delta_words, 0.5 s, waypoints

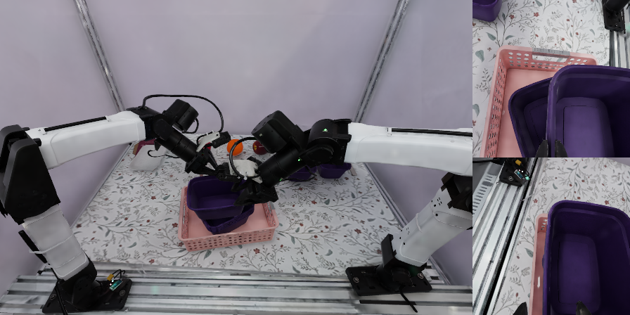R -5 407 350, -70 71 1, -18 -18 97, 35. L -64 433 466, 71 70 -6, 12 -21 -97, 4. Camera 638, -1 63 78, 100 2 0

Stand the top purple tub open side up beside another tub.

R left 18 down 20 near 2 cw 2 open 1 L right 0 close 4
